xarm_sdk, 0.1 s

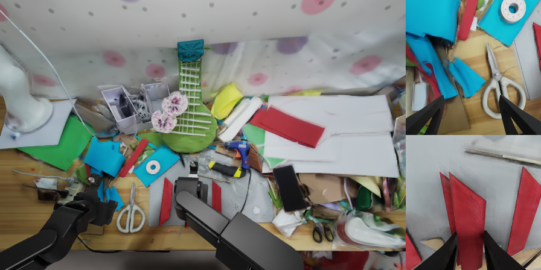R 521 -65 28, -2 -8 -100, -7 -99 8, 32. L 498 218 100, 40 -9 -91, -24 -97 0, 69. Camera 384 -88 836, 43 -1 -90, 0 -100 1
right.set_servo_cartesian([520.8, -65.2, 27.6, 175.3, 0.9, -4.3])
right.set_gripper_position(269)
left.set_servo_cartesian([497.7, 217.8, 100.1, -179.8, -24.2, -13.8])
left.set_gripper_position(589)

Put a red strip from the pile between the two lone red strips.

right.set_servo_cartesian([517.6, -89.9, 29.8, 175.5, 1.2, -4.0])
right.set_gripper_position(217)
left.set_servo_cartesian([497.5, 217.8, 99.9, -179.8, -24.2, -13.8])
left.set_gripper_position(594)
